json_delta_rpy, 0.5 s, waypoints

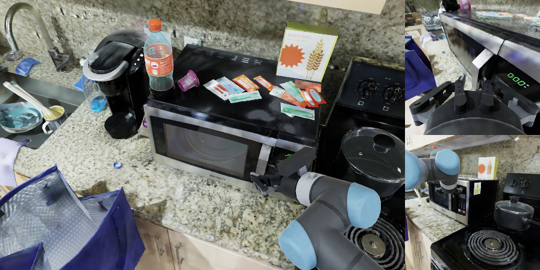R 647 21 196, 46 68 -57, 83 -56 0, 40. Camera 148 1 859, 63 24 -74, 36 -93 0

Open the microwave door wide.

{"arm": {"position": {"x": -37.8, "y": 10.4, "z": 2.5}, "rotation": {"roll": -0.1, "pitch": -0.3, "yaw": -3.5}}}
